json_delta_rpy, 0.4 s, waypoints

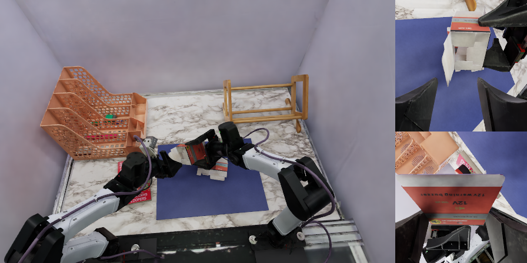R 315 -17 138, 38 75 -54, -62 -23 -75, 81. L 272 63 138, 68 -64 -37, -38 -73 57, 60. Camera -127 -18 934, 56 -2 -83, -7 -100 -2

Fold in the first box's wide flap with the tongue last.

{"right": {"position": {"x": 1.1, "y": 0.5, "z": 1.9}, "rotation": {"roll": 0.1, "pitch": -0.3, "yaw": 0.0}, "grip": 0.79}, "left": {"position": {"x": 0.4, "y": 0.3, "z": 3.2}, "rotation": {"roll": -0.4, "pitch": -0.6, "yaw": 0.2}, "grip": 0.68}}
